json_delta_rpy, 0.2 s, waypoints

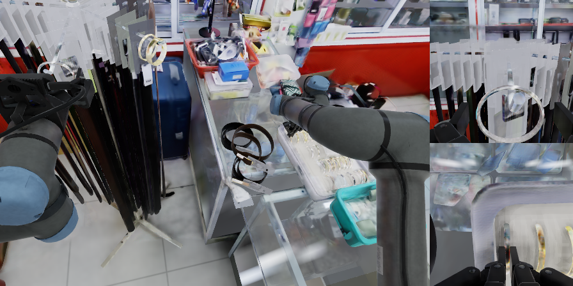R 721 -646 77, 0 0 -100, 0 -100 0, 6. L 582 164 598, 100 -5 -7, -5 -100 0, 87. Camera 81 -5 972, 57 -24 -79, -24 -96 12

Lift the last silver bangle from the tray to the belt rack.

{"right": {"position": {"x": -0.4, "y": 0.1, "z": 31.1}, "rotation": {"roll": 0.0, "pitch": 0.2, "yaw": 0.2}, "grip": 0.00}, "left": {"position": {"x": -38.3, "y": -1.1, "z": 25.5}, "rotation": {"roll": 0.0, "pitch": 0.1, "yaw": 0.0}, "grip": 1.00}}
